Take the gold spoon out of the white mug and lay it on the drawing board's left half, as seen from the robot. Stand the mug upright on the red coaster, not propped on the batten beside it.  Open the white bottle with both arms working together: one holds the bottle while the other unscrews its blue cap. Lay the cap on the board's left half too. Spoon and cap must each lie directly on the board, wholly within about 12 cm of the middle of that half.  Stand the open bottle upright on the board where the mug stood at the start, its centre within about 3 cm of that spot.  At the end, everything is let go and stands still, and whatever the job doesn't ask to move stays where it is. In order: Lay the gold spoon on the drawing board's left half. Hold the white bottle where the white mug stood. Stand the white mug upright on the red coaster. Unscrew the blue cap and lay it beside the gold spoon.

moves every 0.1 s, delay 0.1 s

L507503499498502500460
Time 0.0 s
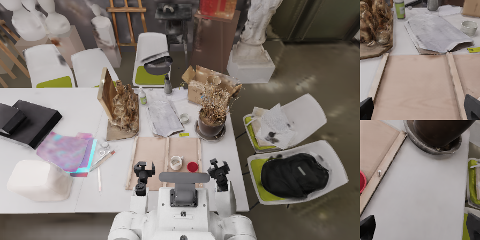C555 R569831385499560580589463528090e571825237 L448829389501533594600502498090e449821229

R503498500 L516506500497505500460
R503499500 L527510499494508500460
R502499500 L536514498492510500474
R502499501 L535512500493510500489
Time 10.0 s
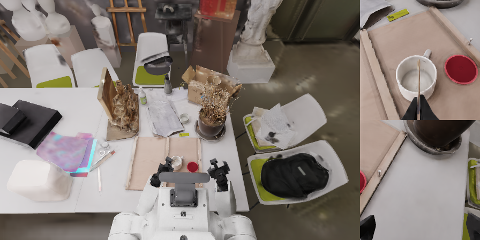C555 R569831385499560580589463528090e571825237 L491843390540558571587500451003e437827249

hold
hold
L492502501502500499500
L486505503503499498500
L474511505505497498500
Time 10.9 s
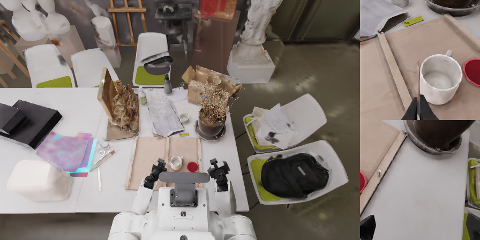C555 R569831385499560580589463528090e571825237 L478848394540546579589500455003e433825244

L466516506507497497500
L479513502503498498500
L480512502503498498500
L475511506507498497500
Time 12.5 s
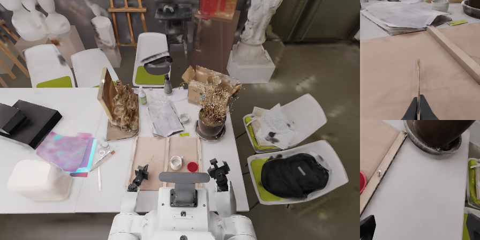C555 R569831385499560580589463528090e571825237 L444872401536523591593500463003e429825248

L494505504
L494508503
L495506502
L496503502
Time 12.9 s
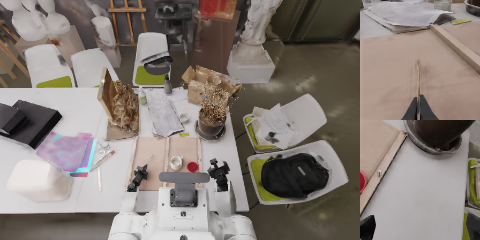C555 R569831385499560580589463528090e571825237 L443875402535522591593500464003e429825250

L497503502
L498505502
L498506502
L499503502501500499522
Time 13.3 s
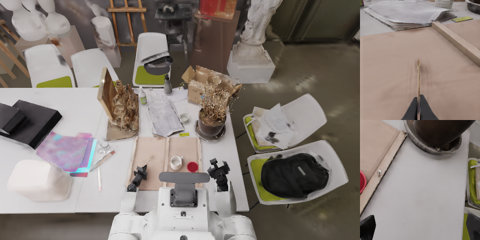C555 R569831385499560580589463528090e571825237 L441877402535521591593501464003e429826251

L500500502501500499522
L501499502500500499514
L501499501
L501498501
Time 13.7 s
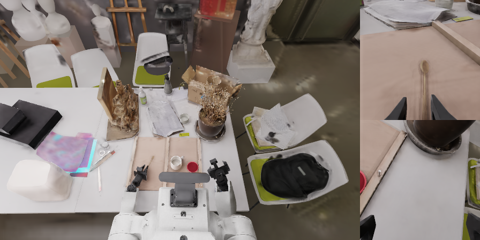C555 R569831385499560580589463528090e571825237 L442877402535521591593500464024e430826251

hold
hold
hold
hold
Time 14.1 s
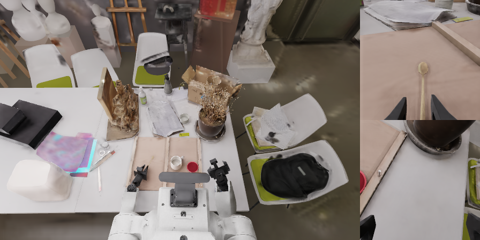C555 R569831385499560580589463528090e571825237 L442877402535520591593500464024e430826251

hold
hold
L498493498
L498486495
R502498493501499501500 L503475492498503501509
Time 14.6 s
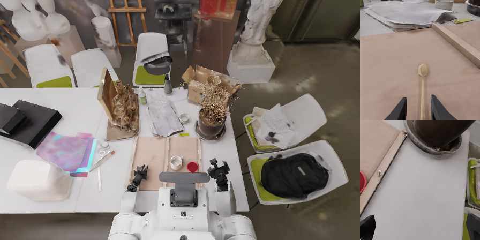C555 R569831385499560580589463528090e570825236 L442873403535519592593500464024e429825250

R505496487502499502500e484496484 L509473488495506502509
R505498487e480496484 L508477489496505503505
R506496479502499504500 L512484495495506503500
R505493470504496507500 L518490497492508503500
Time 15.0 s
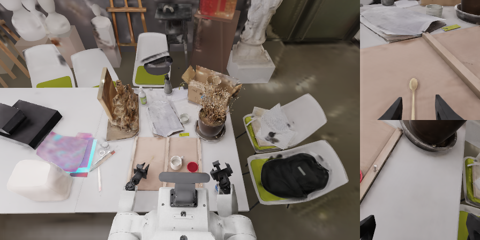C555 R570830381495558582589466529090e566822229 L445864400541526587591499458032e424823247

R514491463505497506500e492480457 L522489499491510504500
R515496462504499505500 L522487500493510505500
R508495463504498507500 L520486502494509505500
R508493464504497507500 L519487502494509505500
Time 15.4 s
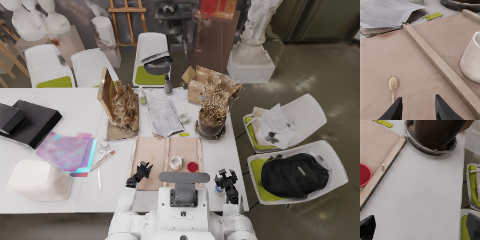C555 R576827367488550586591471530090e564816216 L454860399550539577584498446032e419822249

R507496474502498505500e502481472 L514491501495507503500
R510495474502499504500e502480472 L514492501496507504500
R509492470504497505500 L517493500494508505500
R511490465505497505500 L521492500493509505500
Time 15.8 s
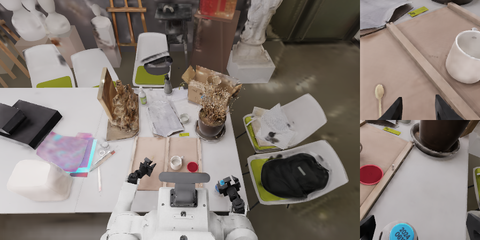C555 R579823356481544588592476532090e562808204 L461858398556548567578497438032e414822255

R510498472502499503500 L514490503497506504500
R506499473502499505500 L513493503497506504500
R509492471505498507500 L518497499494508505500
R511493465505498507500 L522498497493509506500
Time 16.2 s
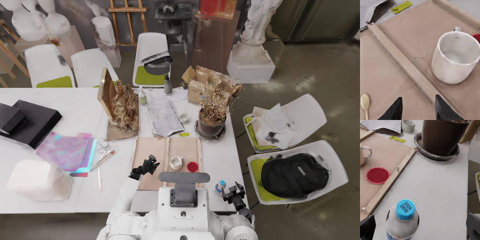C555 R582821345475536590593482533090e559799194 L469856398560556557571496430032e411821261

R511499472502499503500 L513494503497506505500
R506510476505498507500e483488491 L515496503497507506500
R507518475508496511500e482494496 L522502499494510507500
R509523477506498510500 L523501499495510506500
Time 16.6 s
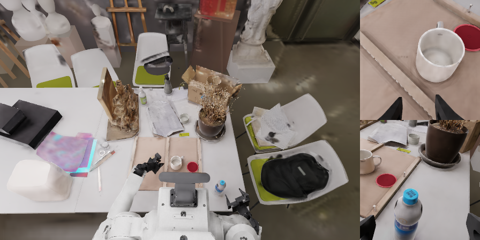C555 R585822334468525592593488536090e555793189 L478855397561565545562496422032e408820269

R505528491504499507500 L517500503496508506500
R498531503505498506500 L516503502496508507500
R497534510506498506500 L518505501496509508500
R496525509504498505500 L513502501497506505500
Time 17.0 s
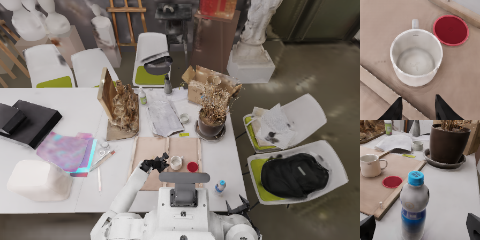C555 R587835332465516592593494536090e553795191 L487856396560572533552495415032e406819279

R497521508503498504500 L511501502498505505500
R496519509504498504500 L510503502498505505500
R497522508503499504500 L512505499497505505500
R496517508503499503500 L509502501498504504500
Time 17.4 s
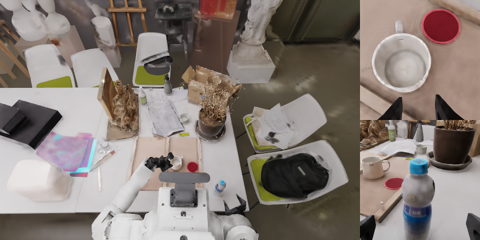C555 R586844334463510592593498538090e554800196 L492858395558577526546495412032e406818287

R497512506502499502500e510507507 L507502502499503504500
R498510505502499502500e512504504 L505502501499503503500
R500509504 L504502500499502502500
R501507503501499501500 L503502500499502502500
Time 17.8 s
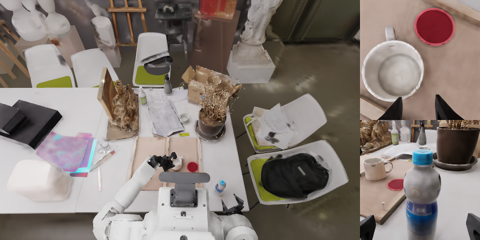C555 R584848336461507592592499539090e556803198 L495857396557579522543495410032e406818291

R499505504 L503503499
R498506504501499501500 L504503499499502502500
R497507503 L503504499
R498505502501499501500 L502503500
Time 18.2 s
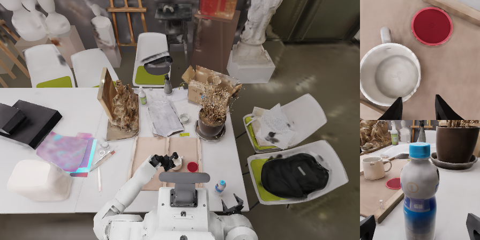C555 R584851337461505592592500539090e557804200 L497858395556581520541495409032e407817293

R499502502
hold
Re505499499
Re505499498
